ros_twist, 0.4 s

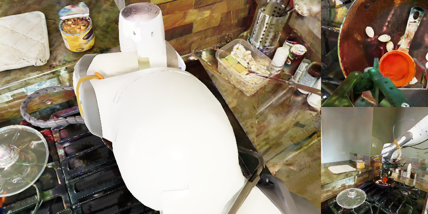R 576 -142 95, -2 0 -100, 65 76 -1, 53. Camera 152 -6 815, 51 -21 -83, -38 -93 0

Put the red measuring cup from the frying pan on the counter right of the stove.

twist: {linear: {x: 0.001, y: 0.001, z: 0.001}, angular: {x: 0.00, y: -0.02, z: 0.00}}
gripper: {position: 0.012}
